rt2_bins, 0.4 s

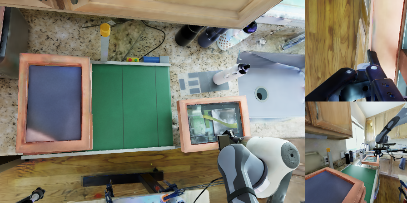R 367 -296 139, 0 0 -100, 100 6 0, 25. Camera 452 199 934, 13 -25 -96, -4 -97 24

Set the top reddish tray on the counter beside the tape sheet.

0 128 123 94 128 127 123 255
